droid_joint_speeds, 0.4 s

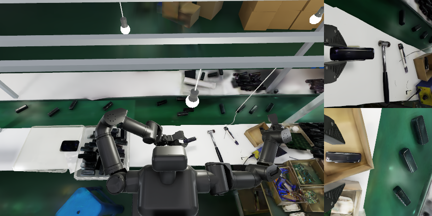R joints -6 -63 -19 -63 4 42 54, 410 -807 98, 44 -24 -87, 9 -95 31, 76. L joints 68 158 54 -128 99 13 27, 310 -147 152, 27 -64 -72, -96 -22 -16, 28. Camera -140 30 1341, 52 -1 -85, -2 -100 0

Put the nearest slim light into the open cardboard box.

[0.03, 0.00, -0.01, -0.03, -0.01, 0.00, 0.00, 0.30, -0.01, 0.01, -0.01, 0.00, 0.01, -0.02, 0.01, 0.86]
